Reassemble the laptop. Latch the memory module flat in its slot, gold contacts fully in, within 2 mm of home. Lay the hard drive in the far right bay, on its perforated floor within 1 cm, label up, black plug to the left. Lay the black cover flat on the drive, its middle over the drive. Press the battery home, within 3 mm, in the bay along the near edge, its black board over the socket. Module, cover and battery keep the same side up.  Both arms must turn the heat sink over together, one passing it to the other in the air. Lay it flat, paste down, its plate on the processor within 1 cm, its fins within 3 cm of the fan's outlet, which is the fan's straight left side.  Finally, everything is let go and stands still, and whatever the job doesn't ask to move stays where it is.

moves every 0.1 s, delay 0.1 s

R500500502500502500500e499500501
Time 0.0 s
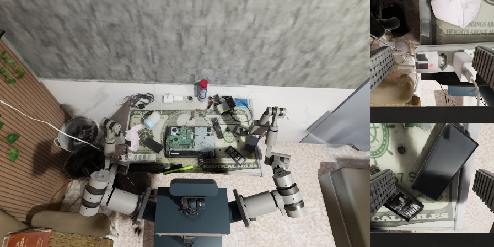C559 R611810404501600500600499495082e621780356 L397809388500600499600500501082e393788351

R498501508501507501500e494500502 L498500500
R497502516502515502500e488500503 L498500500
R497503521503521502500e483499505
R497504525503526502500e478498506
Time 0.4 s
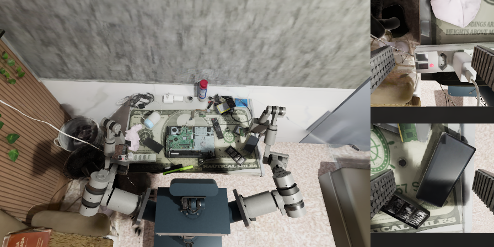C559 R612811409501600502597500477081e618780357 L397809388500600499600500501081e393788351

R497505527503530502500e475497507
R497507526502532502500e472496507
R497510524501534502500e469494507
R497512521501535502500e467493506
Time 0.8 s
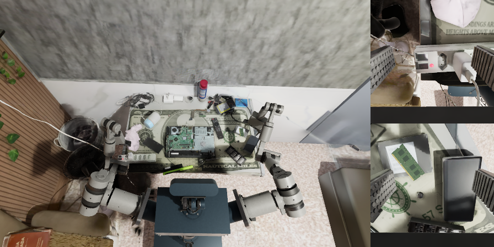C559 R612814421502600507575503434081e607778360 L397809388500600499600500501081e393788351

R496514517500533501500e467493506
R495516513499531500500e468491505
R493517509499529499500e468490504
R492516505498526499500e470490503
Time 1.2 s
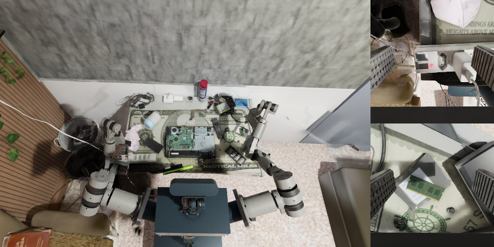C559 R613820428506600506531504405081e593775363 L397809388500600499600500501081e393788351

R491515502498522498500e474490503
R491513501498518498500e477492501
R491511499498514498500e481492501
R493508499499510499500e486495499
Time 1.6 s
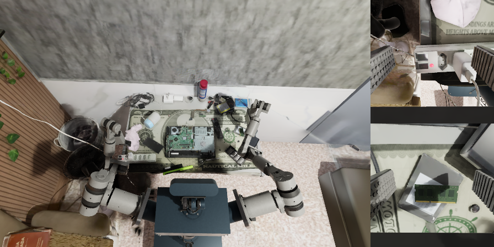C559 R611826429512599500498501400081e583771364 L397809388500600499600500501081e393788351

R494505499500505500500e492498499
R496502499e496500499
R498501499
hold
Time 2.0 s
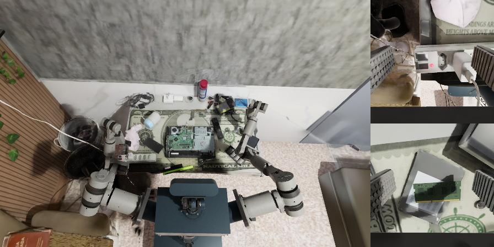C559 R610827429513599499491500400081e580770364 L397809388500600499600500501081e393788351

R498501500
R498501500
hold
R498501499
R497501499500499500500
R497502500
R497501500500498500500e509505499
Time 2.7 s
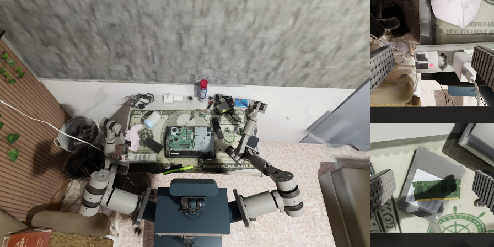C559 R609828429513599499491501400081e579770364 L397809388500600499600500501081e393788351

R498501499e512507498
R500501499
R499501500500499500500
R498501500
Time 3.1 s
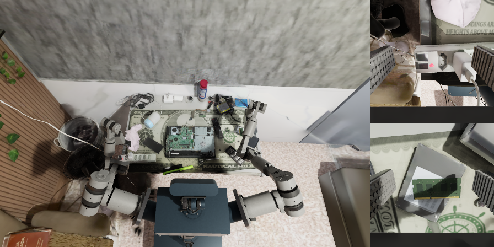C559 R608828429513599500493501400081e582772363 L397809388500600499600500501081e393788351

R498501499500499500500e509505499
R498501499e512506499
R500501500500498499500
R499501500
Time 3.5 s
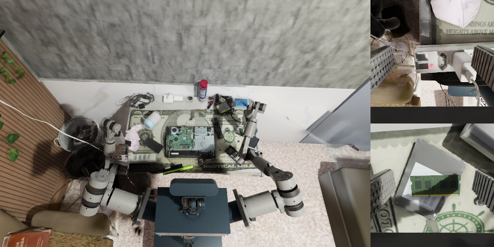C559 R607829429513599500495501400081e584773363 L397809388500600499600500501081e393788351

R498501499
R498501499
Re509503500
Re509502500
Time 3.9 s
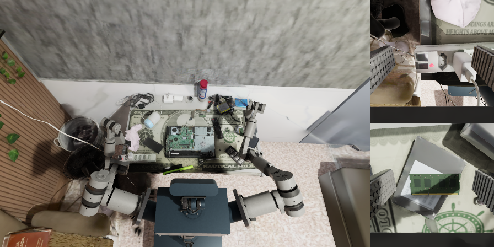C559 R606829429513599500496501400081e584774362 L397809388500600499600500501081e393788351

R502500500
hold
hold
hold
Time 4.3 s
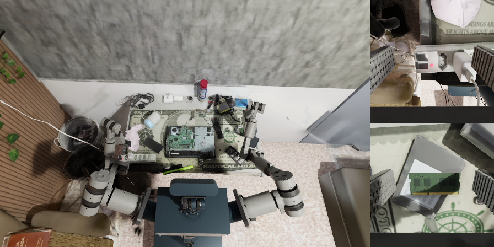C559 R606829429513599500496501400081e586774362 L397809388500600499600500501081e393788351

hold
R501505499
R502509498
R502508498
R500505500e509503499
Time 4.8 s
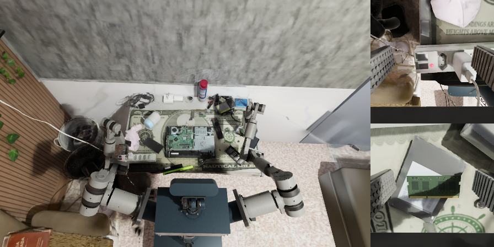C559 R606831428513599500496501400081e587775361 L397809388500600499600500501081e393788351

R500502500500499500495e509502500
R502501500500499500495
R500500500500500500495
R500500500500500500495
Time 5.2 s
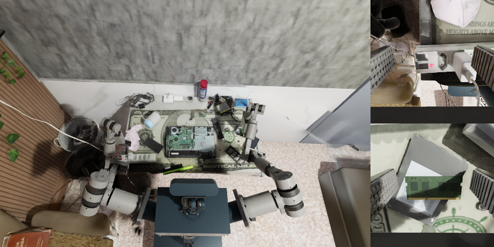C559 R606832428513599500497501400077e589776361 L397809388500600499600500501081e393788351

R500500500500500500495
R500500500500500500495
R500500500500500500495
R500500500500500500495
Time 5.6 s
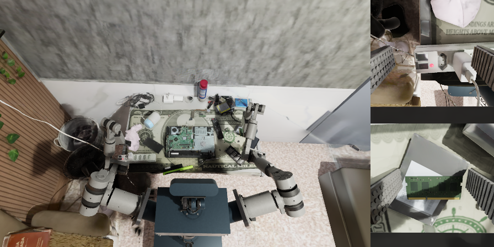C559 R606832428513599500497501400071e589776361 L397809388500600499600500501081e393788351

R501500500500500500495
R500500500500500500495
R500500500500500500495
R500500500500500500495
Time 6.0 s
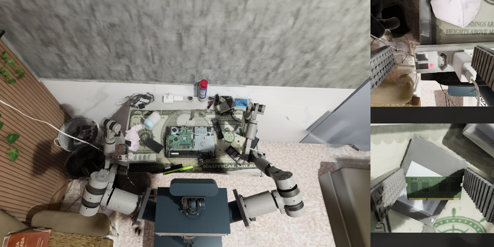C559 R606832428513599500497501400064e589776361 L397809388500600499600500501081e393788351

R500500500500500500495
R500500500500500500495
R500500500500500500495
R500500500500500500495
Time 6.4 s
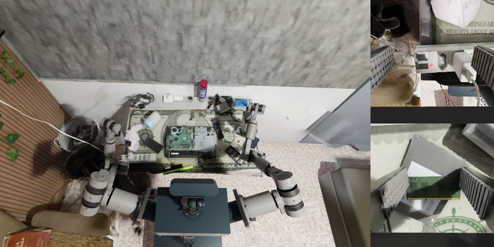C559 R606832428513599500497501400058e589776361 L397809388500600499600500501081e393788351

hold
hold
hold
R501494501
R501488501
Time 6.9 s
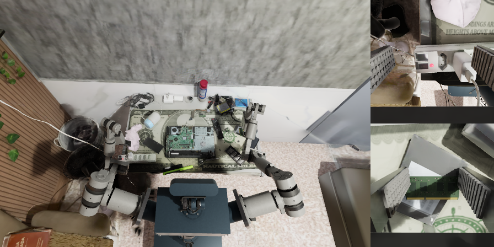C559 R606832428513599500497501400055e589776361 L397809388500600499600500501081e393788351

R501490501
R501490501
R500487500e508497505
R500486501e509496505
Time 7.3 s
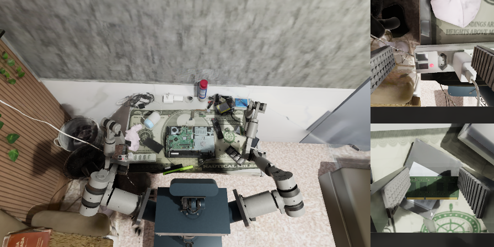C559 R607827428512599500497500400055e589775362 L397809388500600499600500501081e393788351

R502486501
R500492501
R500498501
hold
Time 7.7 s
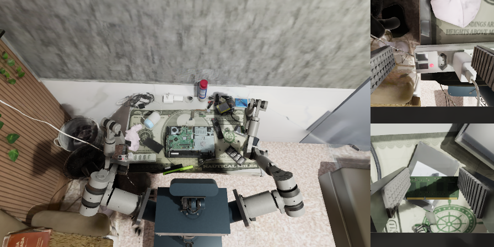C559 R607823428512599500497501400055e591774364 L397809388500600499600500501081e393788351

hold
R499503500
R499507499
R499508499
R499507499
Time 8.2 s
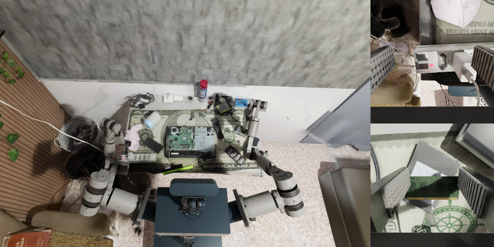C559 R607824428513599500497501400055e591774363 L397809388500600499600500501081e393788351

R500506500
R500505500e507502499
R500504499e508502499
R502504500
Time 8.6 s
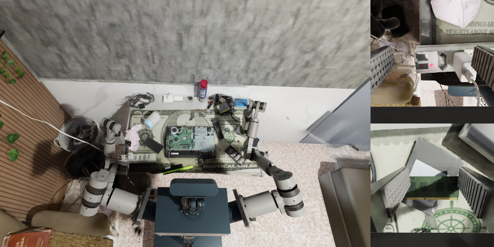C559 R606827428513599501497501400055e592775362 L397809388500600499600500501081e393788351

R500503500
R500503500
R500504500
R500503499
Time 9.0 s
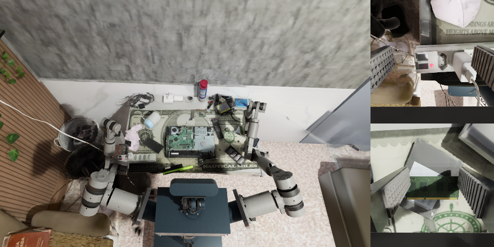C559 R607828428513599500497501400055e593776362 L397809388500600499600500501081e393788351

R500503500
R500503500
R500502500e507501500
R500502500e508501500
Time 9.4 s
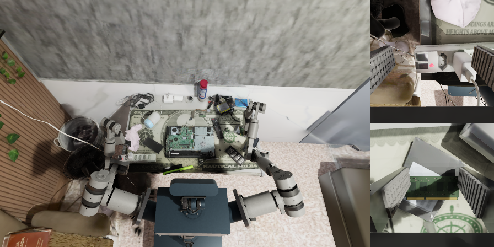C559 R606830428513599500497501400055e593776361 L397809388500600499600500501081e393788351

R501502500
R500502500
R500502500
R500502500
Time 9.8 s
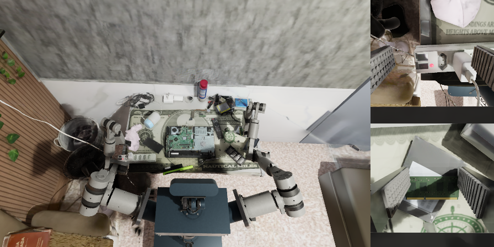C559 R607830428513599500497501400055e595777361 L397809388500600499600500501081e393788351

R500502499
R500502499
R499502500
R499502500
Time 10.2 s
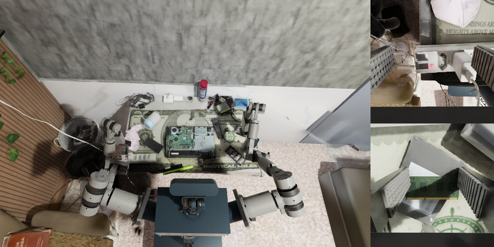C559 R607831428513599500497501400055e595777361 L397809388500600499600500501081e393788351

R500501500500500500525e506500501
R500500500500500500525e506500501
R502500500500500500520
R500500500500500500506
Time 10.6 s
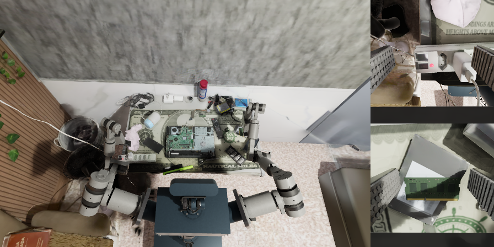C559 R606832428513599501497501400076e596777361 L397809388500600499600500501081e393788351

hold
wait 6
R500502502
R499503503
R499504501
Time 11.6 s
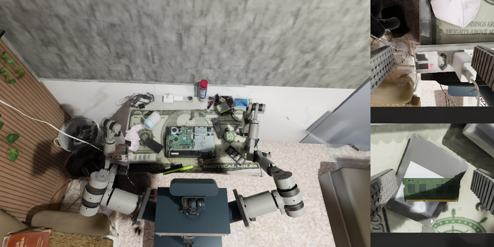C559 R606833428513599500497500400079e596777361 L397809388500600499600500501081e393788351

R500505500
R501504499500500500495
R500501499500500500495
R500500500500500500495
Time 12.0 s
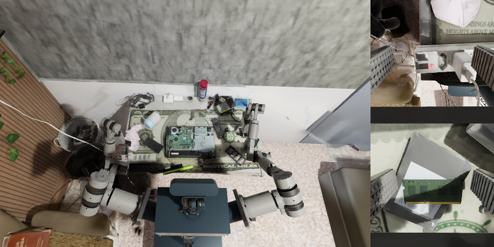C559 R606834428513599500497500400075e596777361 L397809388500600499600500501081e393788351

R500500501500500500495
R500500500500500500495
R500500500500500500495
R500500500500500500495
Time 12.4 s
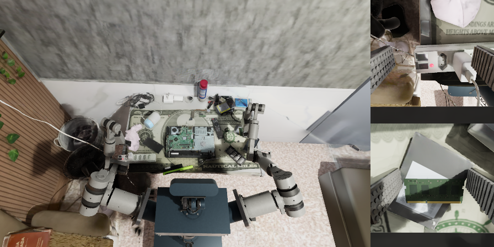C559 R606833429513599501497501400070e596777361 L397809388500600499600500501081e393788351

R500500500500500500495
R500500500500500500495
R500501499500500500495
R500501499499500500495
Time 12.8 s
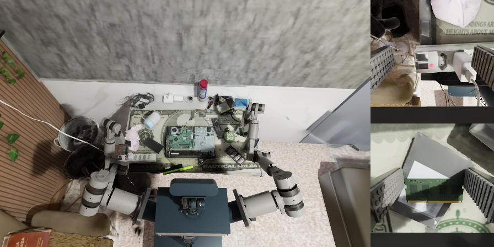C559 R606833429513599501497502400067e596777361 L397809388500600499600500501081e393788351

R500500500499500500495
R500494501500500500508
R501489500
R501490501
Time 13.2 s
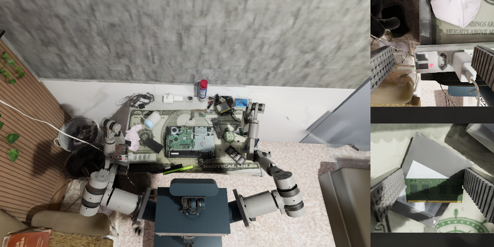C559 R606832429512599500497500400066e596777361 L397809388500600499600500501081e393788351

R501490501
R500487501
R500486501
R500486501
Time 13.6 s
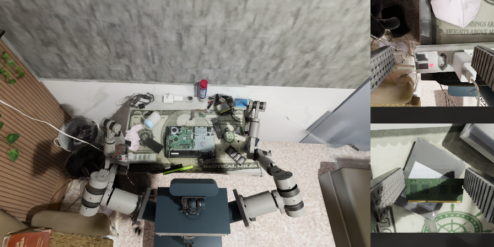C559 R607827429513599500497500400066e597775363 L397809388500600499600500501081e393788351

R500492501
R500498501
hold
hold
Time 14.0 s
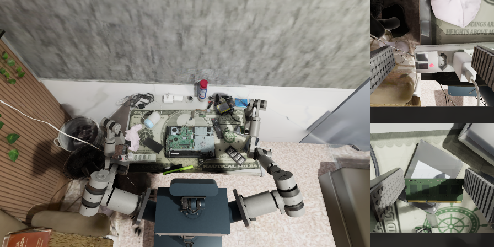C559 R606825429513599500497500400066e596774364 L397809388500600499600500501081e393788351

R496499501500499500500e499500500
R486499505501494499500e495499500
R471499509502487498500e490499499
R456499511503482498500e486498498
R444498512504477497500e482498498
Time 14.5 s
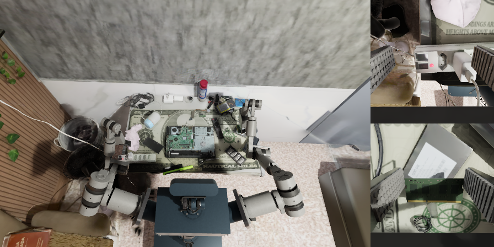C559 R598825432515599504510502401066e594774364 L397809388500600499600500501081e393788351

R433497510505473496500e479497497
R423496506505470496500e478496497
R417496500505468495500e476495497
R413496494506467495500e476494496
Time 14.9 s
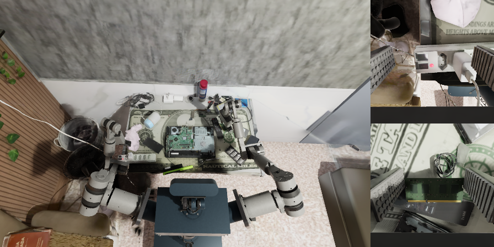C559 R568823436516597517551507414066e585772363 L397809388500600499600500501081e393788351

R412497487507467495500e477494495
R415497481507467495500e477494494
R420498475506468494500e477493495
R428500471505470494500e479492495
